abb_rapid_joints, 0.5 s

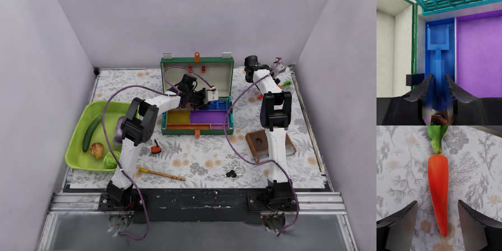R joints 4 147 129 -48 51 62, 568 -374 57, 31 -77 -56, -93 -37 -1, 56. L joints -31 134 98 -8 36 53, 468 -59 56, 21 -80 -56, -94 -1 -34, 16. Camera -209 11 972, 51 3 -86, 1 -100 -3
T_ROB_R: MoveAbsJ [4.3,147.3,128.6,-47.6,51.2,61.7], vmax, fine, tool0;
T_ROB_R: g_MoveTo 56.4;
T_ROB_L: MoveAbsJ [-30.7,133.5,98.3,-8.4,35.9,52.9], vmax, fine, tool0;
T_ROB_L: g_MoveTo 15.8;

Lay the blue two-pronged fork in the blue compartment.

T_ROB_R: MoveAbsJ [4.6,145.9,126.8,-47.2,50.0,61.6], vmax, fine, tool0;
T_ROB_R: g_MoveTo 51.0;
T_ROB_L: MoveAbsJ [-30.8,133.6,98.2,-8.5,36.1,53.0], vmax, fine, tool0;
T_ROB_L: g_MoveTo 28.2;
